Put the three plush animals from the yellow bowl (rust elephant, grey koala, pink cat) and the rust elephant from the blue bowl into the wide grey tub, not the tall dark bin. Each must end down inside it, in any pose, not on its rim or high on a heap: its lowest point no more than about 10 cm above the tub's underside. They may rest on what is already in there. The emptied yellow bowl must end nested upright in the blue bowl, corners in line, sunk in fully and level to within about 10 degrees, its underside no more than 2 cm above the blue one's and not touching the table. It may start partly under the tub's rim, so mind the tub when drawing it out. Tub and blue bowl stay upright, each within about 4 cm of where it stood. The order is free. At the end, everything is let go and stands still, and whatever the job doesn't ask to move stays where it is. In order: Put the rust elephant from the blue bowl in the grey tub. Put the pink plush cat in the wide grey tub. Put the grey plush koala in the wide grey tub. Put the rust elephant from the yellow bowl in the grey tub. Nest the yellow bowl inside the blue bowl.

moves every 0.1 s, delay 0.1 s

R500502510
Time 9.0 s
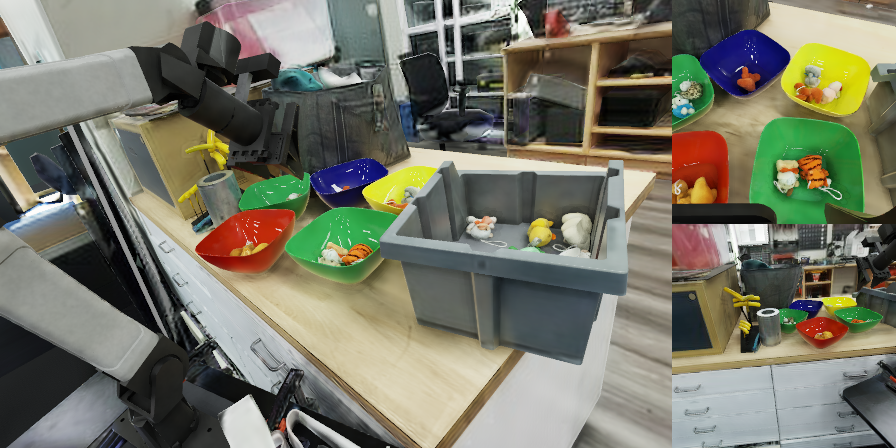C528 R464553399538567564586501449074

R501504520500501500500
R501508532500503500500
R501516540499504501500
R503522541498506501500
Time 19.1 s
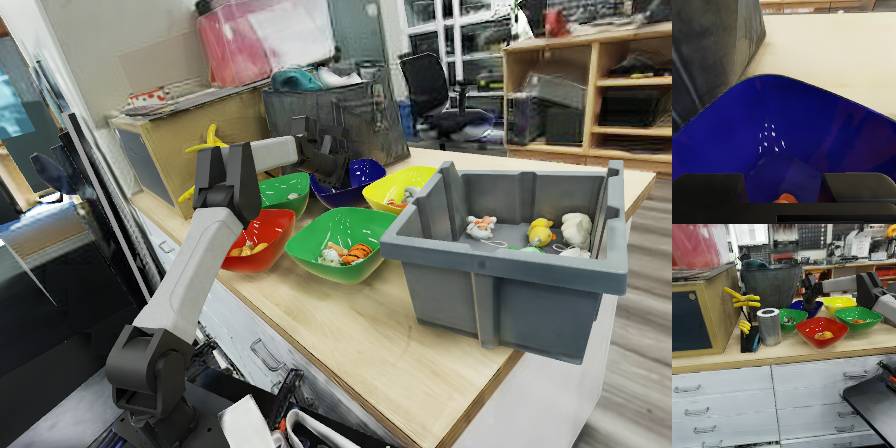C528 R485602483556559558569506428014

R500498501501500500495
R500498501501500500495
R500499500500500500495
R500500499500500500507
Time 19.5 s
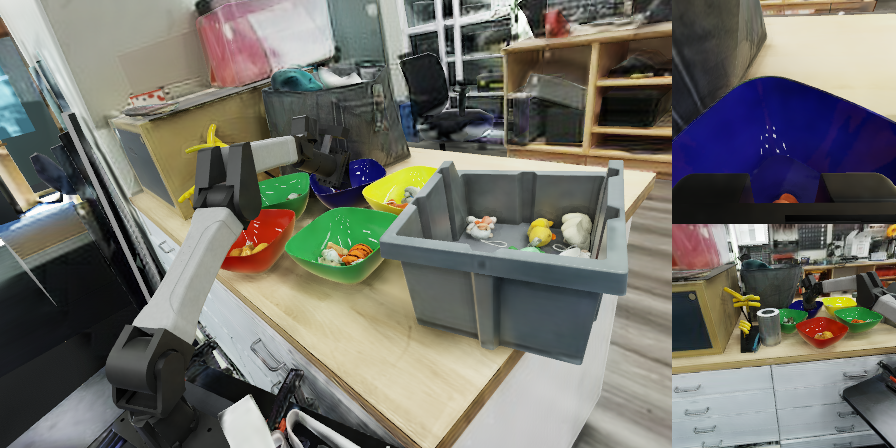C528 R485602483556559559569507428012

hold
hold
R500497499
R500496500
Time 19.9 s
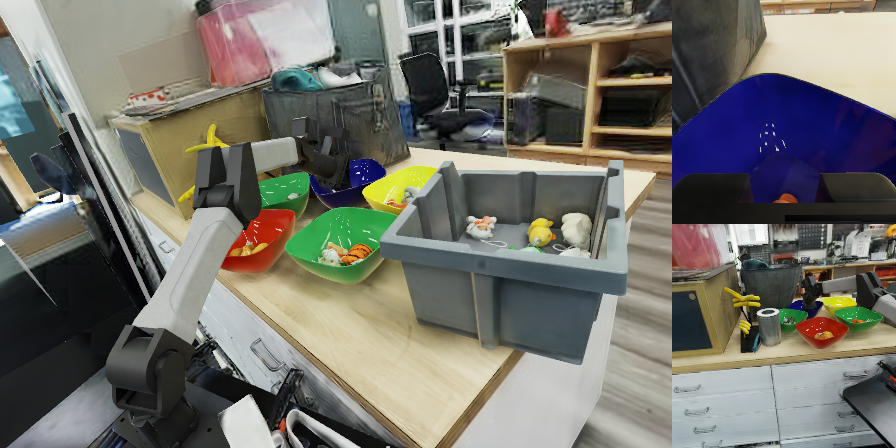C528 R485603483556559559569506428012

R500496500
R500488497500500500514
R501481494500500500513
R500469491500500500506
R500454490
R499441491504500498509
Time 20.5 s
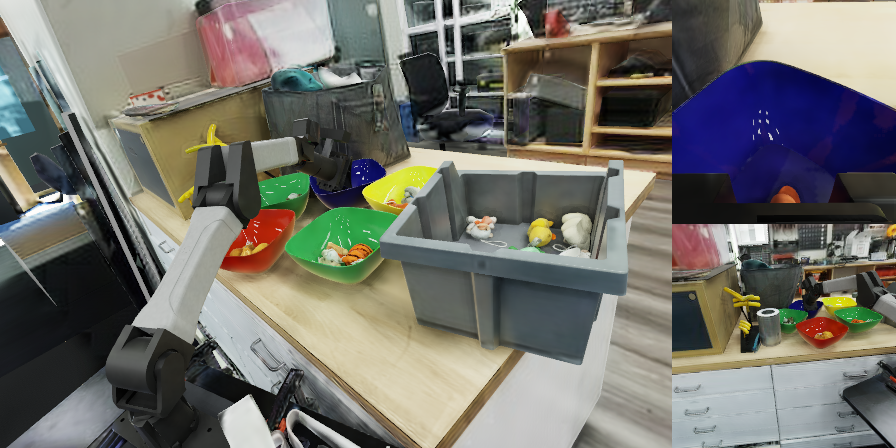C528 R485604480554563556569504428024

R497435492505500498509
R488442491504500498528
R480453491502500499523
R477469490501500499515
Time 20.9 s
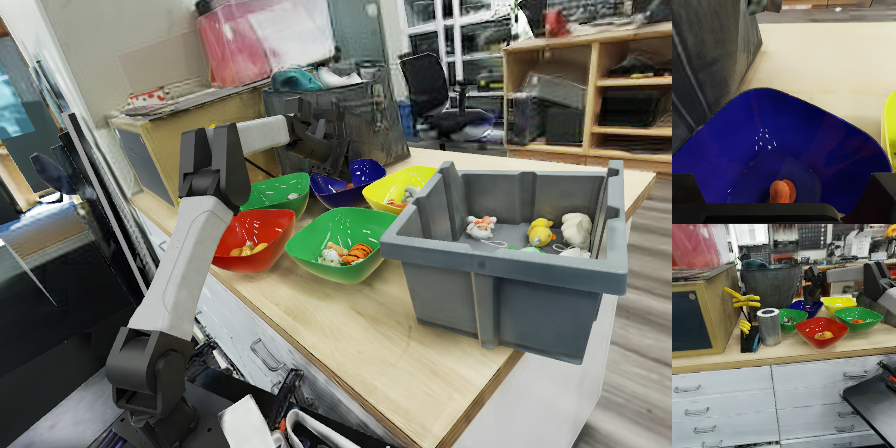C528 R484591477555562557569505428045

R478481492
R477487494501501499500
R483486499
R487482500503502499500
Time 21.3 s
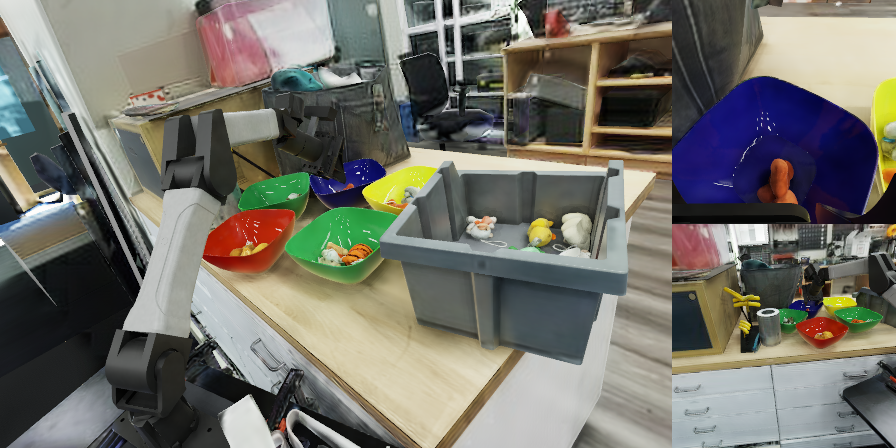C528 R480588473554564555570503428059

R489480498504502498500
R489480497504502498500
R487479498504501498500
R487479500505501498500
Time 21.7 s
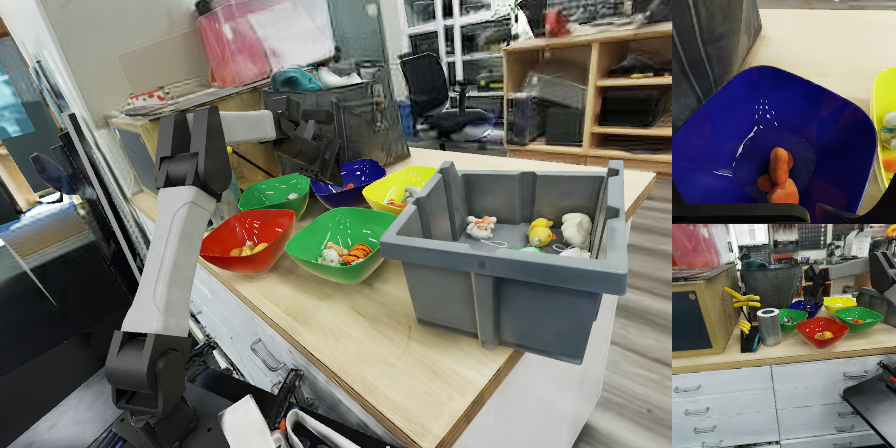C528 R477590471554565554569503428059

R487479500505501498500
R490479501505501498500
R492479503504501498500
R494479504504502498500
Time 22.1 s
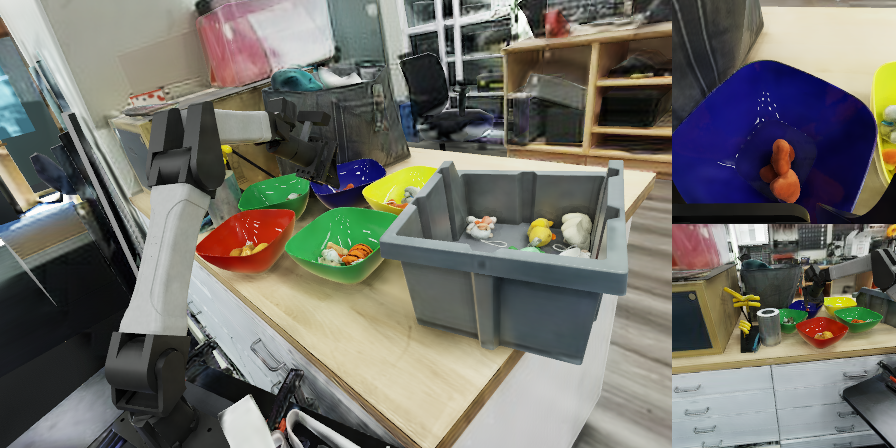C528 R475590469553565554569503428059

R494479504505502498500
R494479505505501497500
R494479505504501497500
R494481504504501498500
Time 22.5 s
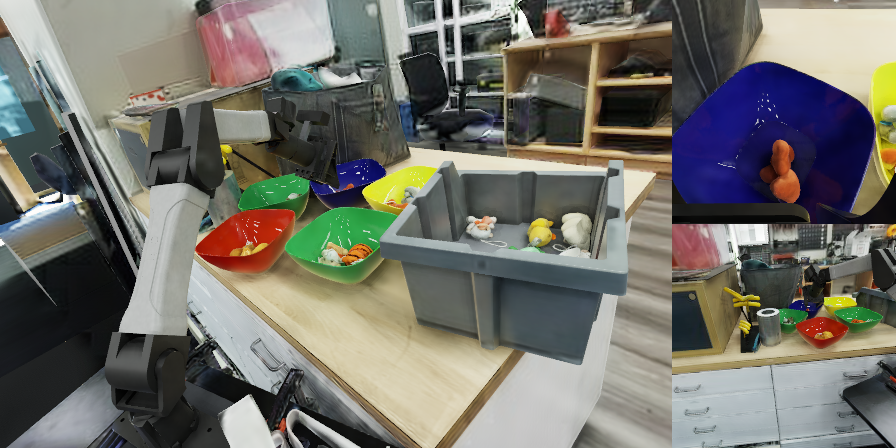C528 R475589469554564554569503427059

R497486503503501499500
R500492502
R502496501
R502499501
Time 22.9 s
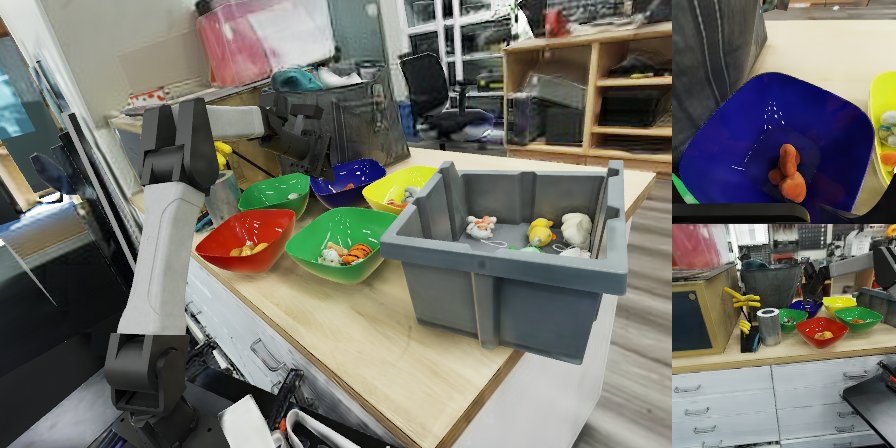C528 R473585470555562555568504427059

R502499501
R502499501
R501499501
hold
hold
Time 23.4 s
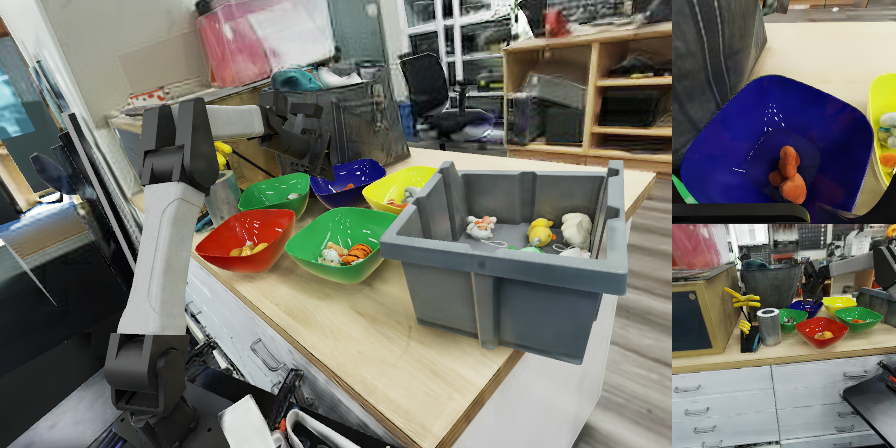C528 R473584471556562556568504427059

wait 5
R505502504500499499500
R508502508500498499500
R513505513500496498495
R516516515498494498495
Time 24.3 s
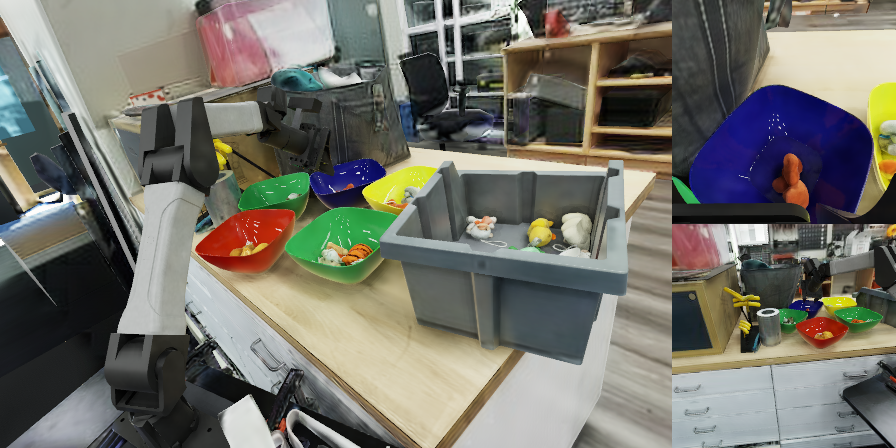C528 R474579473556559558569507427058

R521534516494492497495
R524547518492490497495
R523554518492489496495
R520556518493489496496
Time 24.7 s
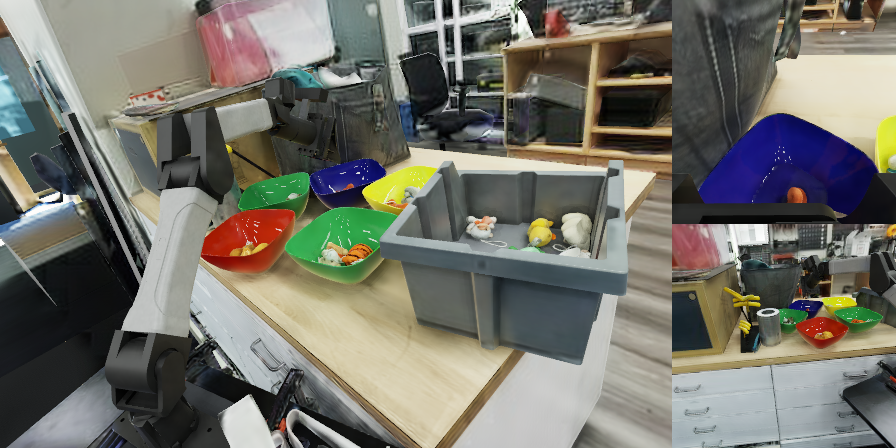C528 R481578479556554563572506431046

R514556516494491497500
R510556513495493499500
R506555509495495500500
R505554506495496501500
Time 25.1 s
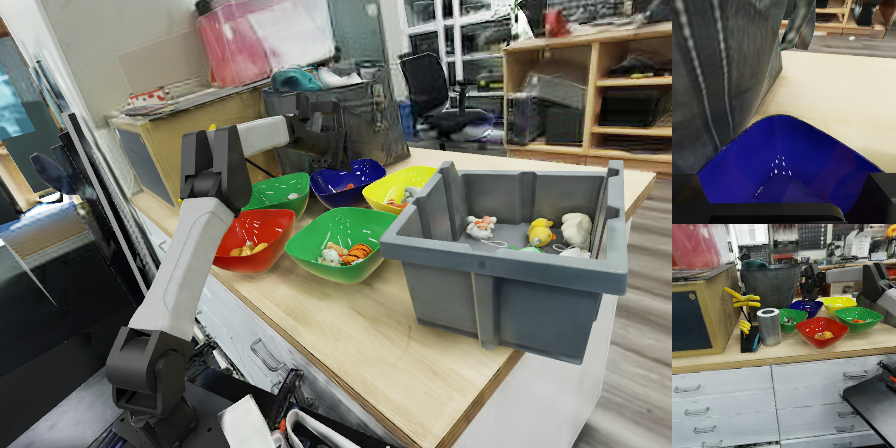C528 R485587484554553566576502436043

R505550503494497501500
R505546502495497501500
R504541500495498501500
R503538499495498501500
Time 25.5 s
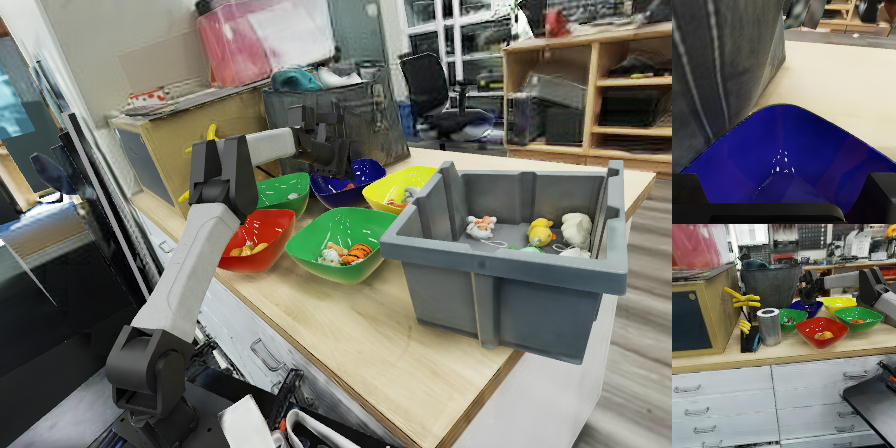C528 R486594486553553566577502437043

R503536499495498501495
R503534499495498501495
R503533498495498501495
R502532497495498501495
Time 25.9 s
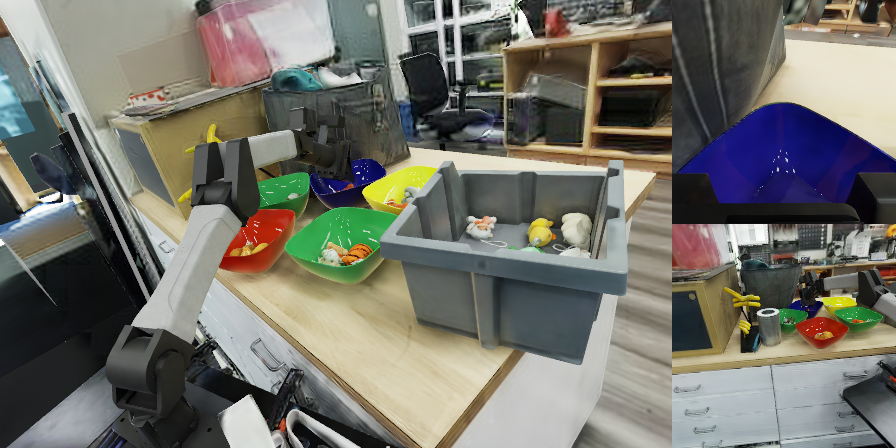C528 R486595486553553566577502437036

R502533497495498501495
R502533497495498501495
R502531496495498501495
R501524496496499501495
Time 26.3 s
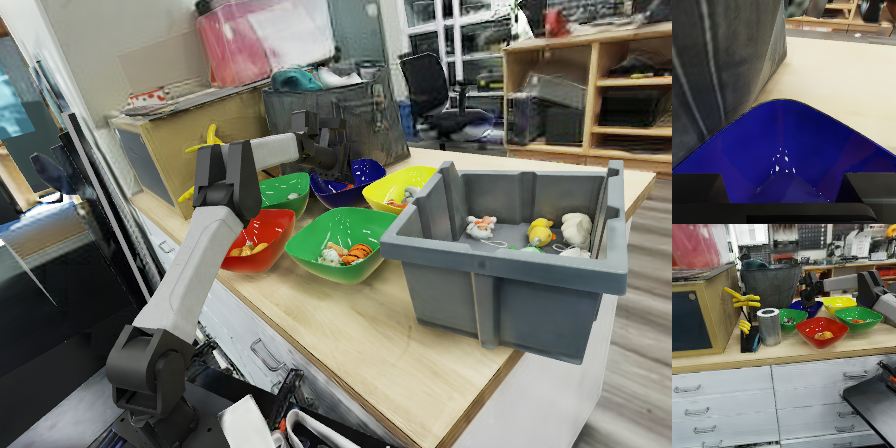C528 R487598486552554566578501437025

R499516496497499501495
R497512497497500501495
R497507499498500501495
R498504499499500500495
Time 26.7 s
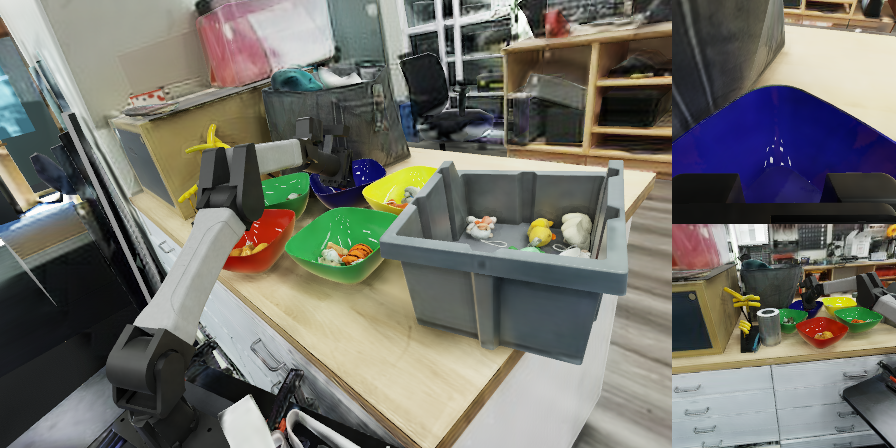C528 R487602486552556565578500438017

R498499500500500500495
R498499500500500500495
R498500500500500500495
R499500500500500500495
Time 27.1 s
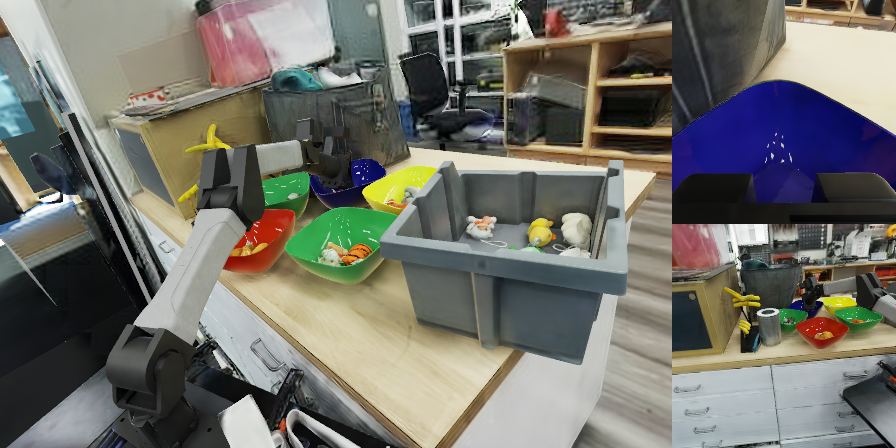C528 R487603485551556565579500438010

R500499499500500500495
R500499499500500500495
R500493501501500499507
R500488501502500499500
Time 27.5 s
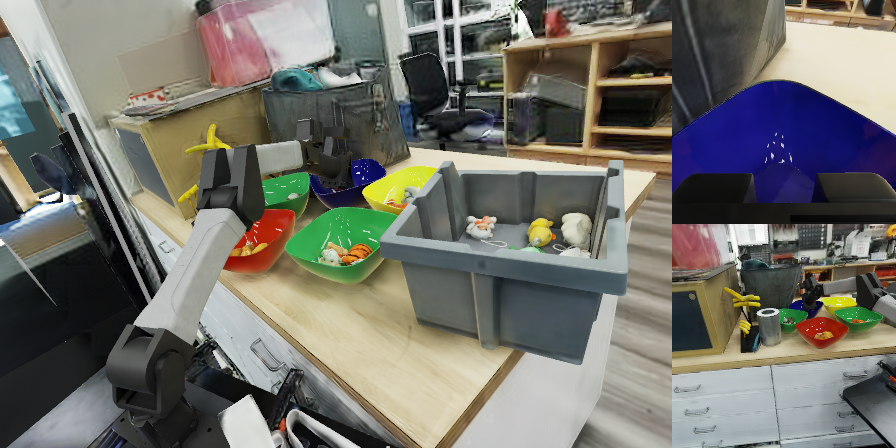C528 R487603486551556565579500438009

R501476503504500498500
R502466503506501497500
R502451503508501496500
R502436502510501496500
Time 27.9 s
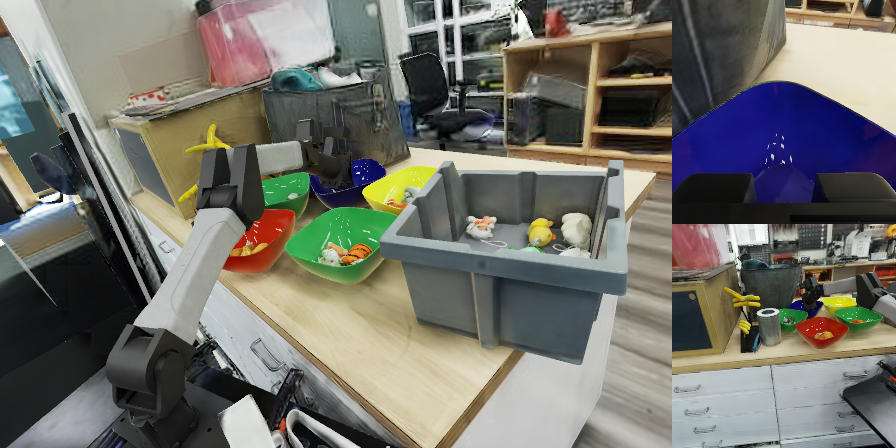C528 R487603486551555566579500438009

R502423501511501495500
R503425502511501495500
R503417502512501495500
R503428502511501495500
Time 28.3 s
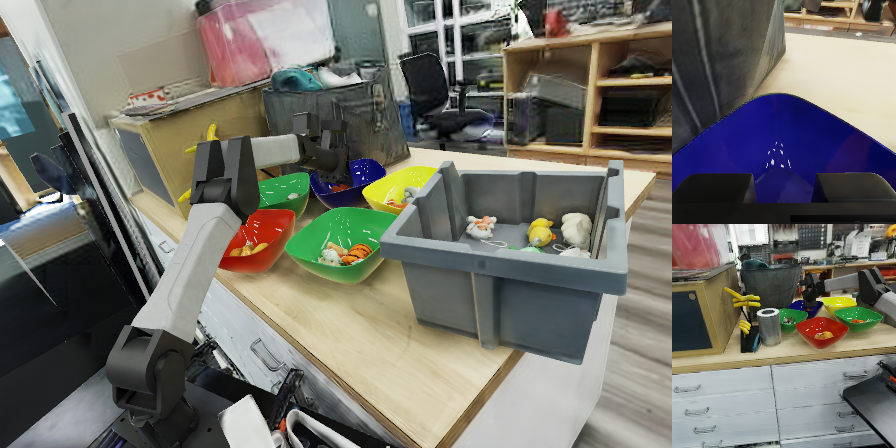C528 R487597485552554567579501438009

R503440501509501496500
R503451501508501496500
R502456501507501497500
R502457501507501497500
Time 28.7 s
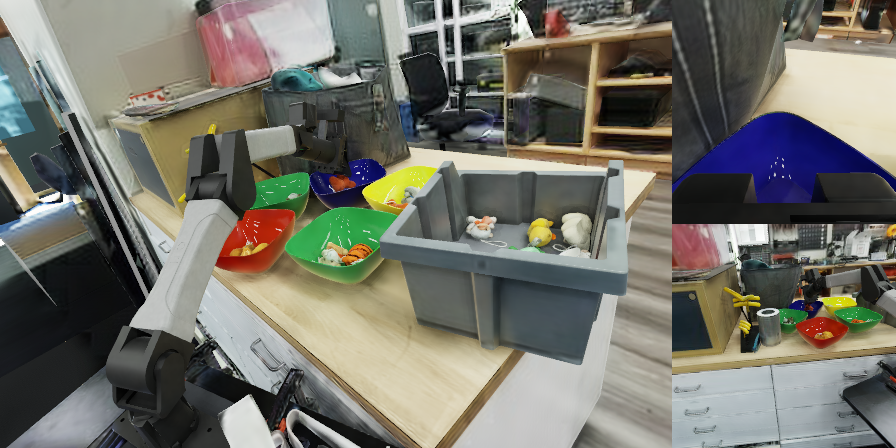C528 R487592485552551568579502438009

R503454502508501496500
R503456502507501497500
R503464501506501497500
R502478501504501498500
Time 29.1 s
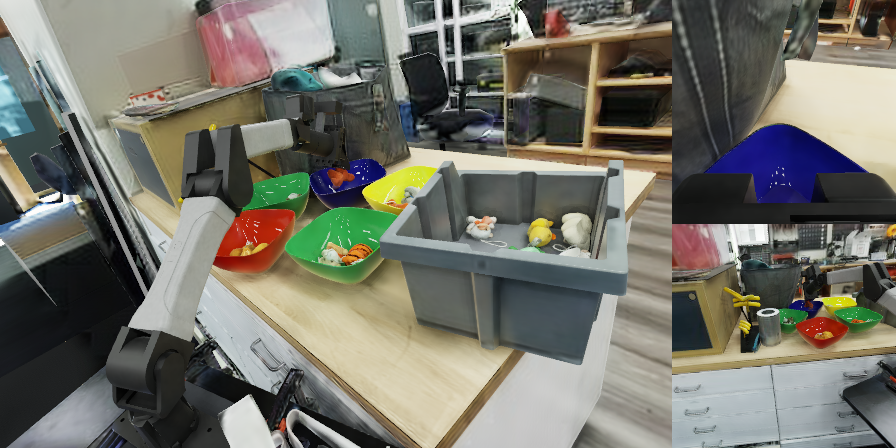C528 R487584485553548570578503438009

R501493501
R501502501
R501505501
R500505502
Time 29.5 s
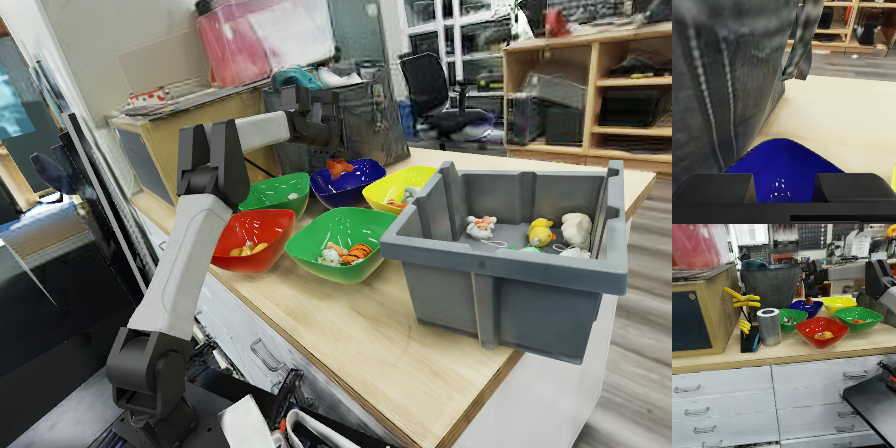C528 R488579485554545571578504438009

R500505502
R500504502
R500506501
R500508501
R500509500
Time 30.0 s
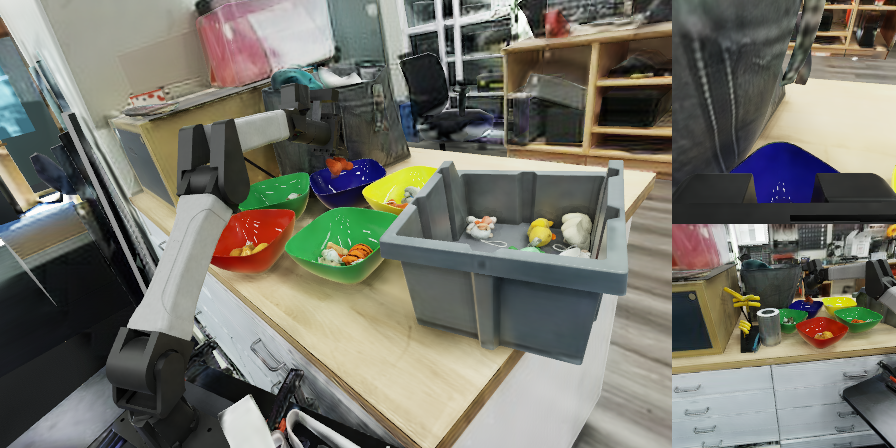C528 R488578486555544571578504438009

R500509500
R502501495
R505493489498499501500
R510485480497499501500
R514476471496498501500
R520467464497498501500
R524456462
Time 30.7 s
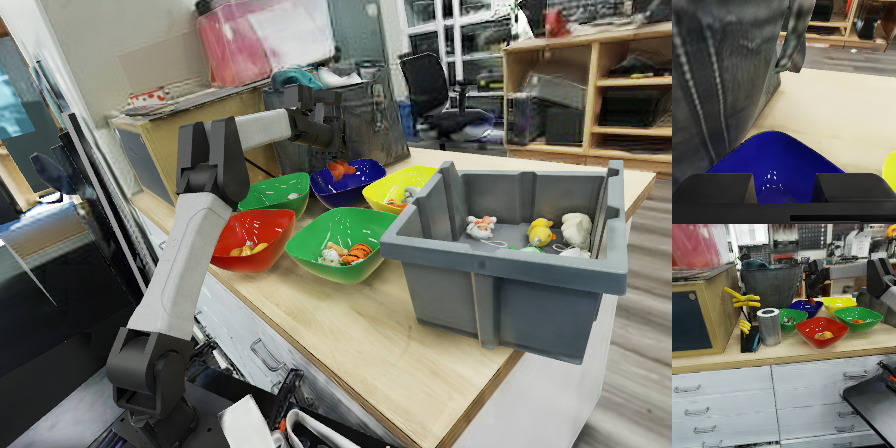C528 R490580481554549568578501438009

R524454462501497500500
R520460462500496500500
R517469463498495501500
R516477462497494502500
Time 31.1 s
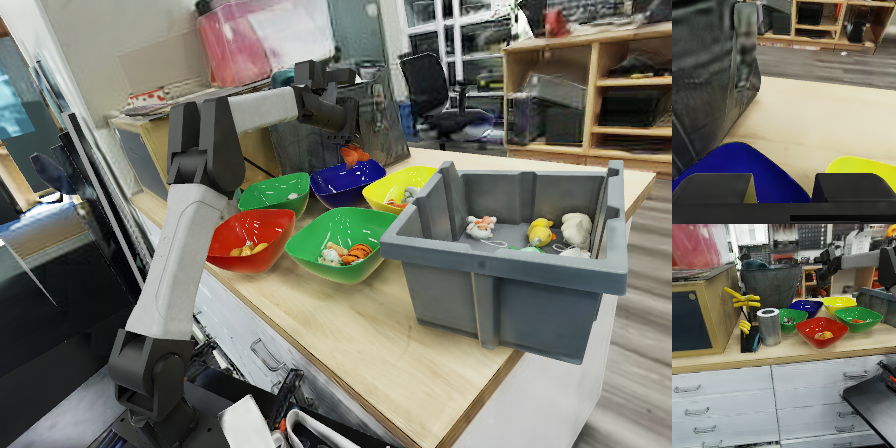C528 R500568470555549567577500436009

R516480463497494502500
R517479462497494502500
R518477461497495501500
R517474462498494501500
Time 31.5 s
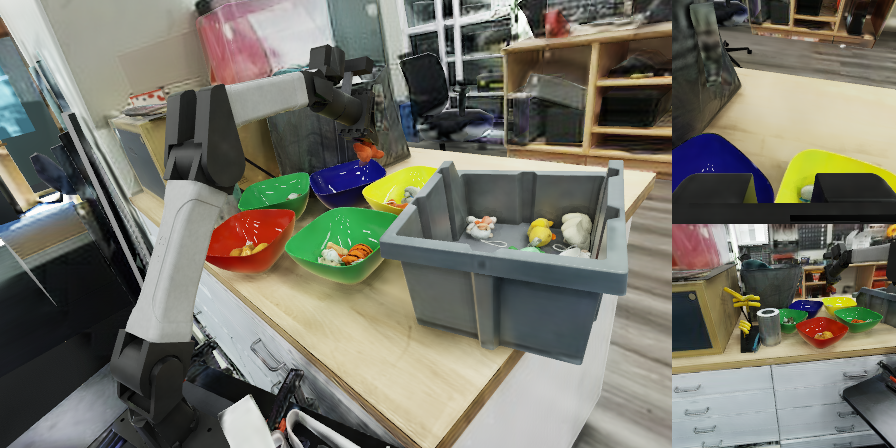C528 R507566460553553566578499438009

R517474462498494501500
R517474463498494501500
R518472464499494500500
R519466466501494498500
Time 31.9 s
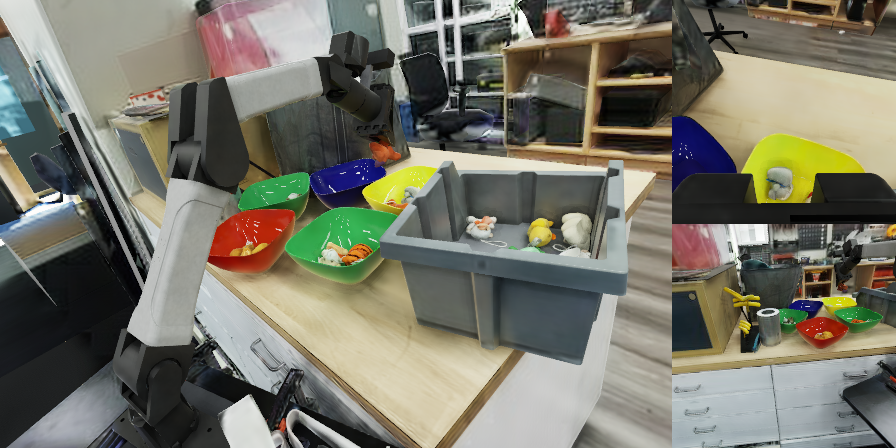C528 R515565447550560563579497439009

R519464466502494498500
R518463465502494498500
R519463465502494497500
R519465466502494497500
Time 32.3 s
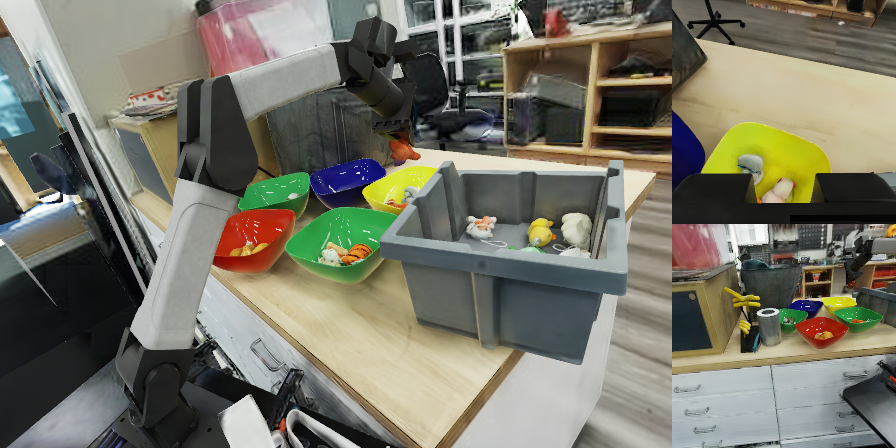C528 R525562434548563561581496441009

R519469466502494496500
R520474467502494496500
R519482465501494497500
R520484466501494497500
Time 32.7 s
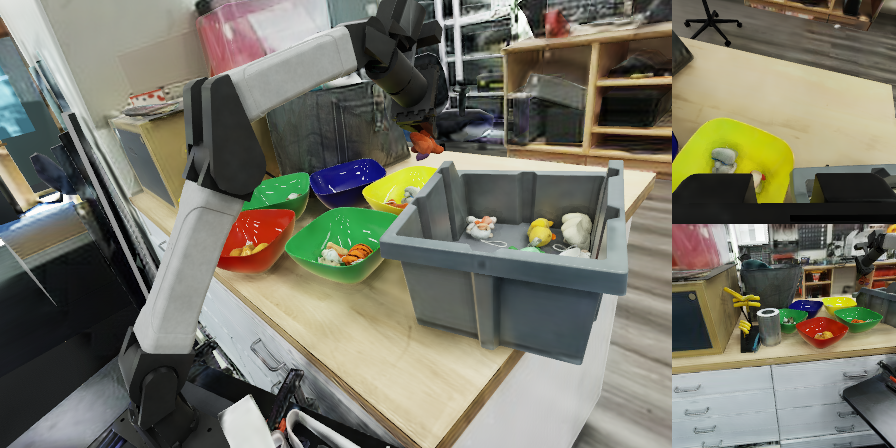C528 R534558423548563561582494443009

R520489467501495497500
R521493468501495497500
R521503472500495498500
R522511474500495498500
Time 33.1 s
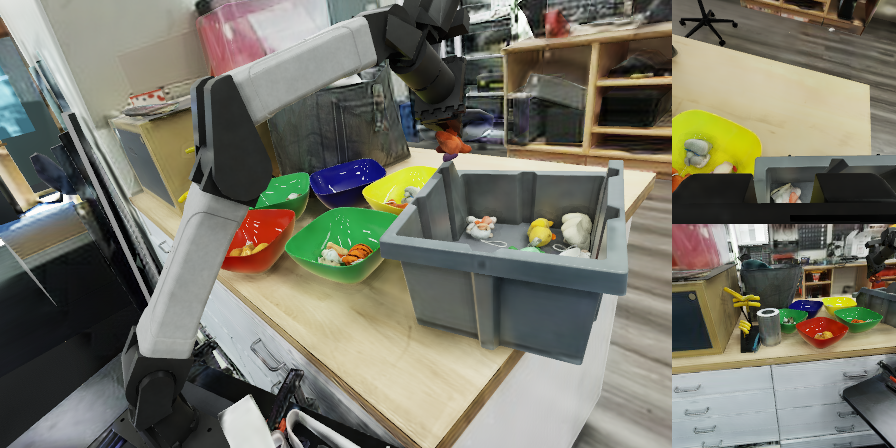C528 R542556412549562561582491443009

R521523481499495500500
R520537487498495502500
R516553496497495506500
R514559501497496507500
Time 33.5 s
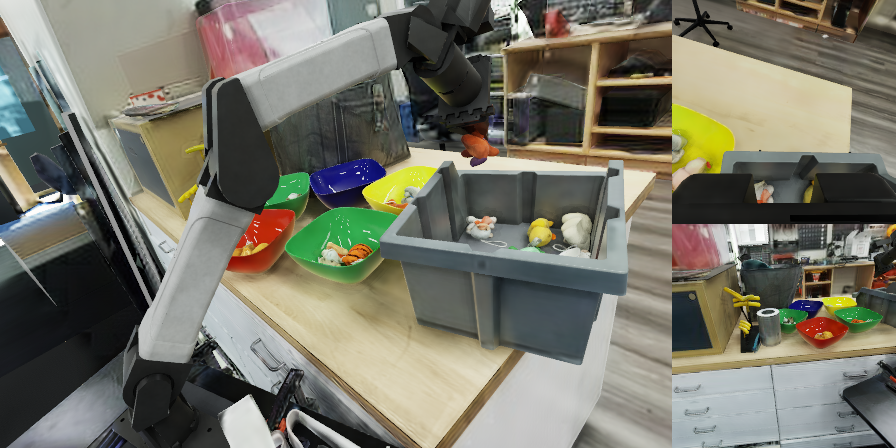C528 R550556404551560562582487445009

R511558505498496507500
R511552506499497505500
R510549507499498505500
R509551506499498505500
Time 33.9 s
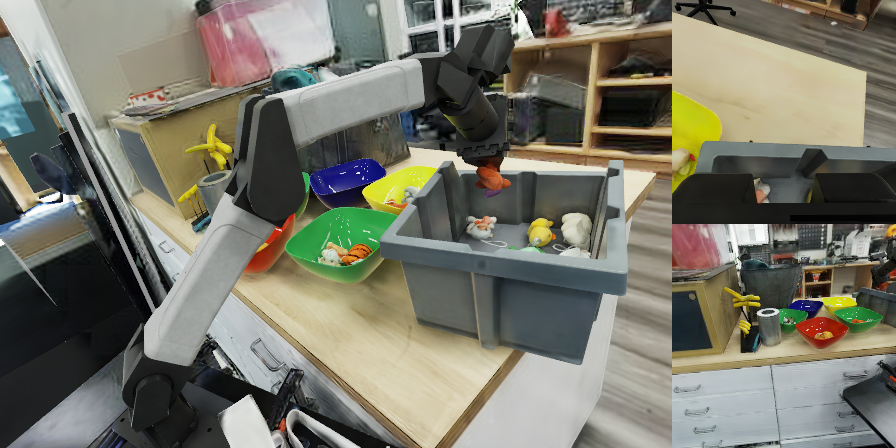C528 R555573405547564561584489447009

R508550507499499505500
R507544506500499504500
R505535506500499503500
R503522504
